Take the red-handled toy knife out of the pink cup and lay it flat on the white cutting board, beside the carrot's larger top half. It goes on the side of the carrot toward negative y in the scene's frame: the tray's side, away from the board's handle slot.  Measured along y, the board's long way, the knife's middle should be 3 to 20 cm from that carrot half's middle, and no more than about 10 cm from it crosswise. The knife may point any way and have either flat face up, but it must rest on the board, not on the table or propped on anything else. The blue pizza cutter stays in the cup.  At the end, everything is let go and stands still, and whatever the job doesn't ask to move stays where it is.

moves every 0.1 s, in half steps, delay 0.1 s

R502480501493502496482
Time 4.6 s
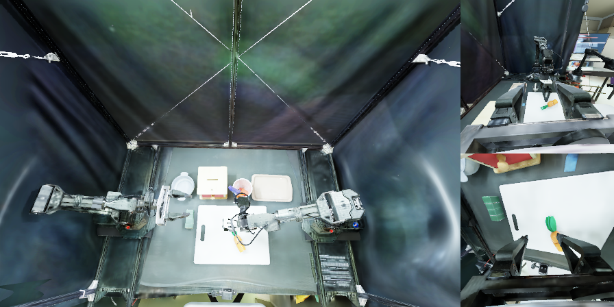C564 R507756280470595506595530496062 L466704295600491499498489401062

R502458501487504494482
R498424513477508491489
R500400524469512489500
R506390545466512489500
R511388558466512489500
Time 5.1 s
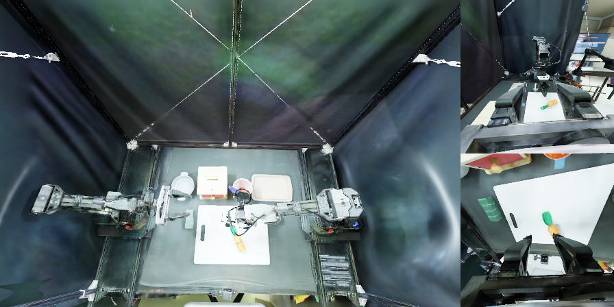C564 R509746283482598491598517485044 L466704295600491499498489401062

R514404568468510493500
R517420572473510494500
R515438563476506496500
R515456563479506495500
R516470566480506494500
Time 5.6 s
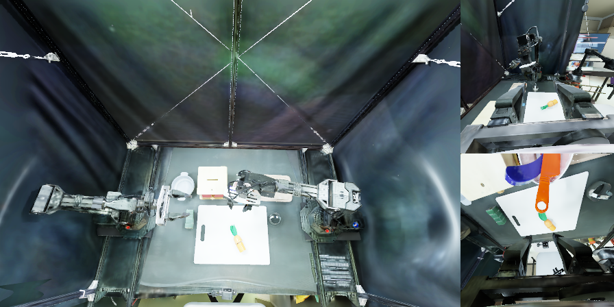C564 R513732298489596473597504475044 L466704295600491499498489401062

R515476563482506495500
R508480544487504498500
R505484535490502500500
R504488529490500500500
R505490532490500500500
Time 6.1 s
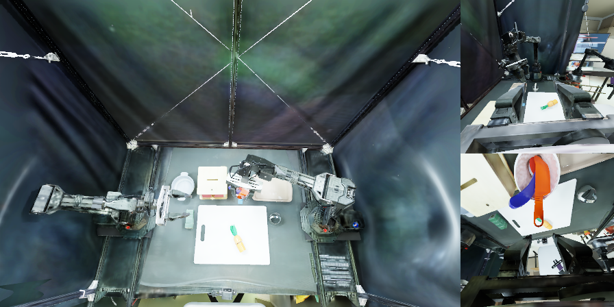C564 R516731307493593463596496472044 L466704295600491499498489401062

R504490534493502500500
R502488526
R501488520496500502500
R500490517
R499490519495500504500
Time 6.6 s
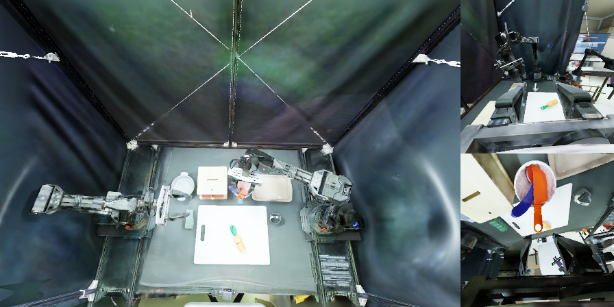C564 R518731313494591460595493470044 L466704295600491499498489401062

R499488519
R500488514496500502500
R497488508
R497490505
R495488504
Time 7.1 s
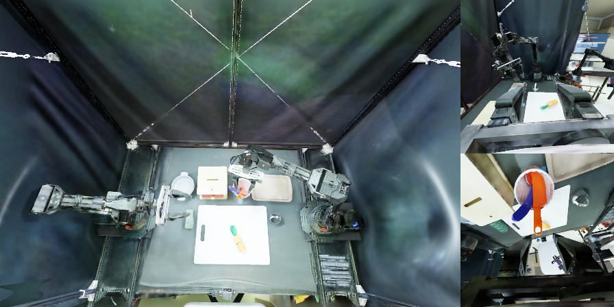C564 R519731315495590457595491470044 L466704295600491499498489401062

R496488502
R496488502
R495488504
R496490502
R497492501
R500496500
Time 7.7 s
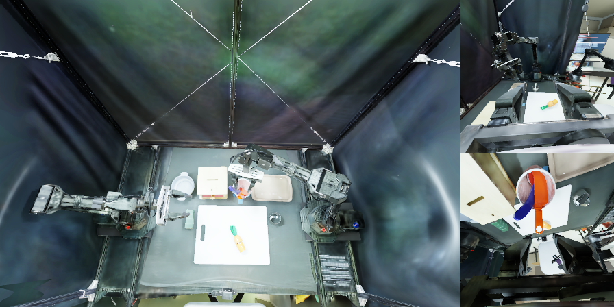C564 R518730316494590457595493470044 L466704295600491499498489401062

hold
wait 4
R500526493
R499548487
R501558484
R501542484
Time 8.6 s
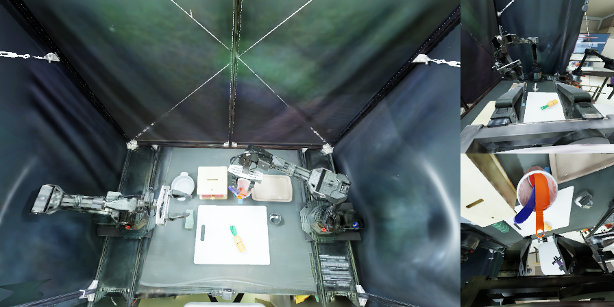C564 R518734316492590458595494469044 L466704295600491499498489401062

R501534484
R501534481
R501536481
R501532481
R502530482
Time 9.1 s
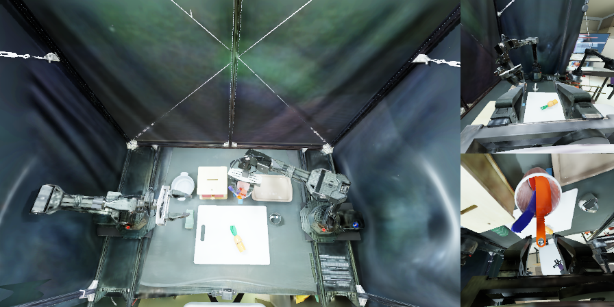C564 R518741314492590458595494469044 L466704295600491499498489401062

R501528484
R501528484
R503528485
R503530485
R503526485
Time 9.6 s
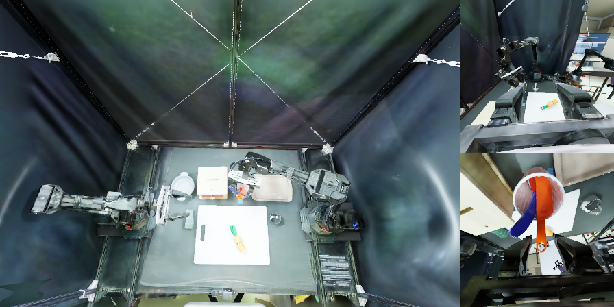C564 R518744313491590458595495469044 L466704295600491499498489401062

R503520485
R505516486
R503514488
R502514489
R501508491
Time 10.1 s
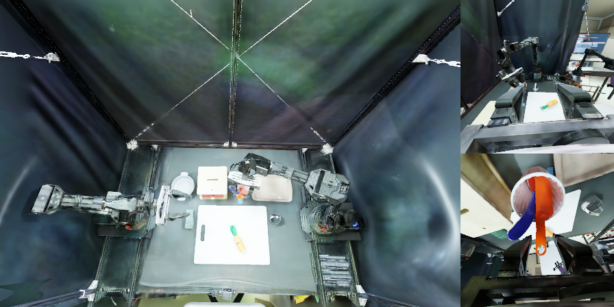C564 R518746312492590458595494470044 L466704295600491499498489401062

R502506494
R501504498
hold
hold
hold
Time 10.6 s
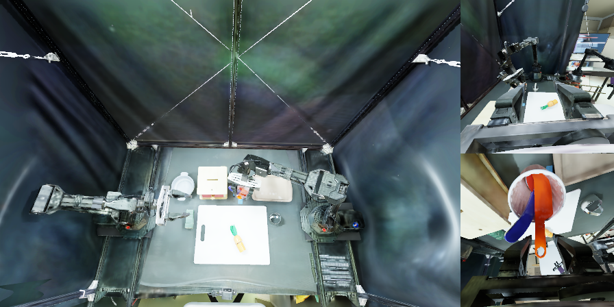C564 R518747312493590457595493470044 L466704295600491499498489401062

hold
R500500500499500502468
R500500500499500502468
R501500498499500502481
R499498502500502500490
R501498503500502500490
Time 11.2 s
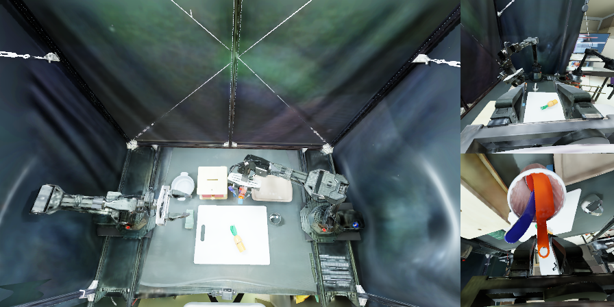C564 R518747311493590457595493470022 L466704295600491499498489401062

R500498500500500500490
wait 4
R497476491
R492456483504500501490
R487420462510498500490
R482392444516496501490
R487390431526490501490
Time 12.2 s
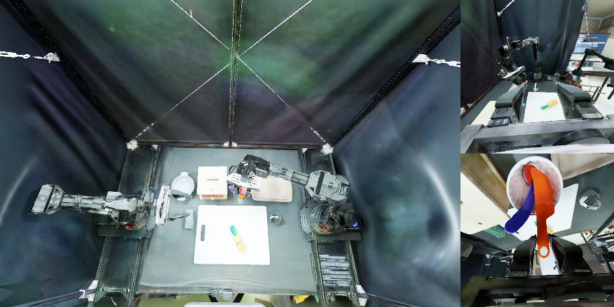C564 R516738307495592460595492469022 L466704295600491499498489401062

R490400430534486499490
R498434438539484500490
R505462446540482501490
R515484452539480503490
R521496454541480504490
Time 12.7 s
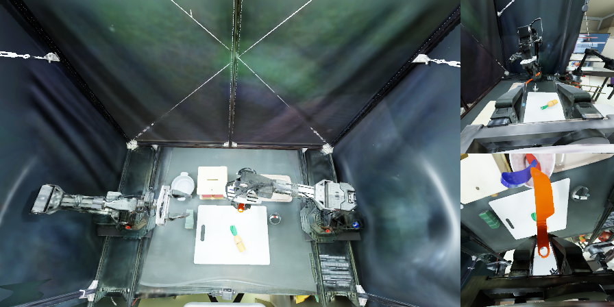C564 R516727294501598483598495479022 L466704295600491499498489401062

R531512451538476504490
R536522447535474505490
R539530447534472506490
R542534449534470506490
R528522466523480506490
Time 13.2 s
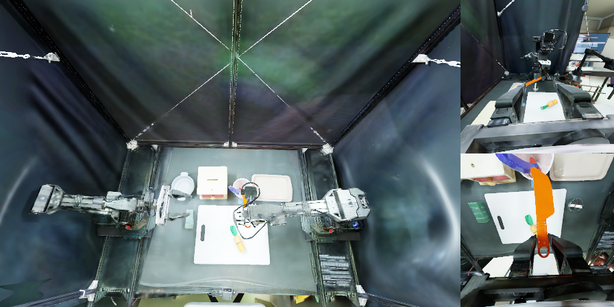C564 R524732282500600509600500499022 L466704295600491499498489401062

R529524469521480505490
R533532469523480506490
R529528469518480505490
R527538468518480505490
R526548472520480506490
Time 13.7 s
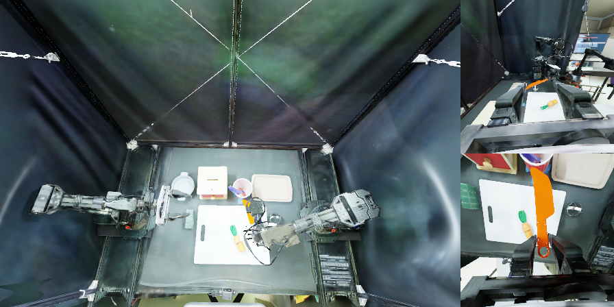C564 R531740274494597525599502516022 L466704295600491499498489401062

R525550471520480506490
R522558471518480505490
R519566479519482503490
R518572481519482503490
R513582485518484502490
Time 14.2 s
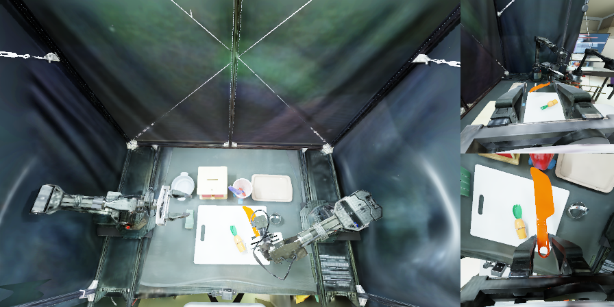C564 R537753268487593535595502530022 L466704295600491499498489401062

R511586488516486501490
R507582493514488500490
R507558497512490501490
R503548499510492500490
R502544501507494500490
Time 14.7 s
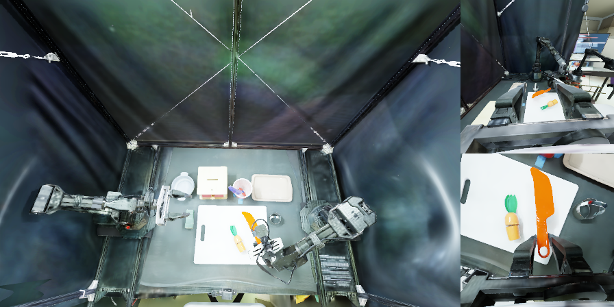C564 R538767266483590541593501537022 L466704295600491499498489401062

R502544501507496500490
R502540501507496500490
R502534501506496499490
R503528502506496499490
R503524502506496499490
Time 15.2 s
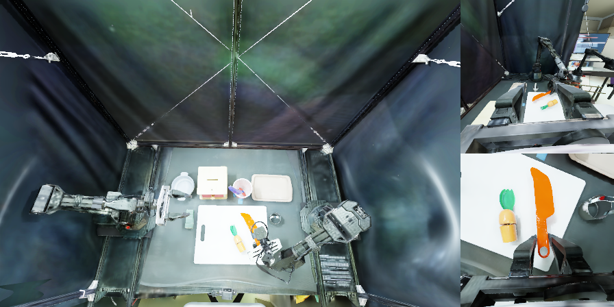C564 R538773265482589543592500539022 L466704295600491499498489401062

R504522501506496499490
R503524502506496499490
R503524502
R503518502
R503512502
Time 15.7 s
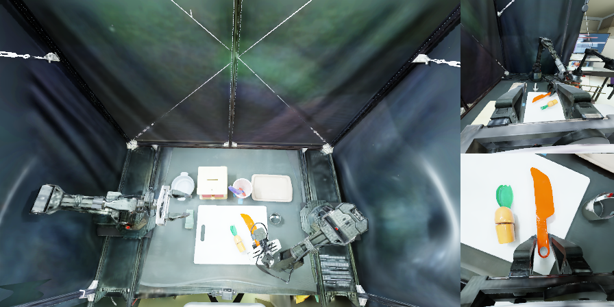C564 R538777265481588544592500540022 L466704295600491499498489401062

R502508504
R503506502
R503506502
R502504501
R503504502
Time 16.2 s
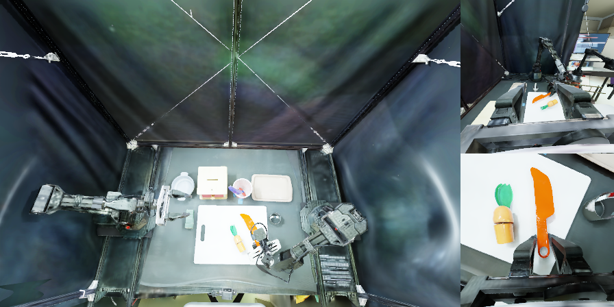C564 R538777265481588544591499541022 L466704295600491499498489401062

hold
hold
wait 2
R500506500
R500512500
R500512500
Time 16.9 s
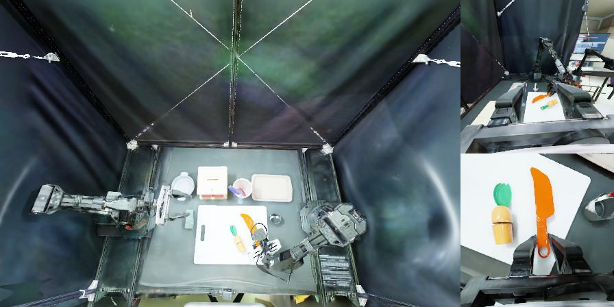C564 R539778266481587545591499541022 L466704295600491499498489401062

R500514500
R500516500
R500514500
R500500500
hold
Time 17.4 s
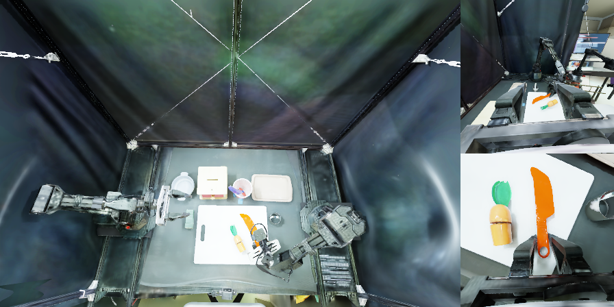C564 R538780266481587545591499541022 L466704295600491499498489401062

hold
hold
R500500500500500500516
R500502500500500500516
R498502499500500500511
hold
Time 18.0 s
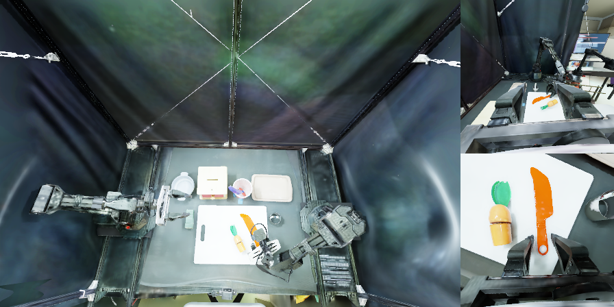C564 R539780266481587545591499541036 L466704295600491499498489401062

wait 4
R501486498
R502470494
R503430488
R501396481
R499372477
